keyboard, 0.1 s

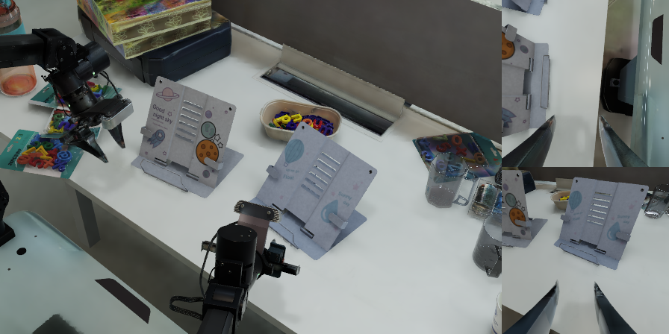R 25 930 768, 29 43 85, 95 0 -33, 39. L -277 931 1006, 45 83 -31, -54 -2 -84, 50. Camera 1054, 0 70 72, 100 -1 0

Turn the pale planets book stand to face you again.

esc
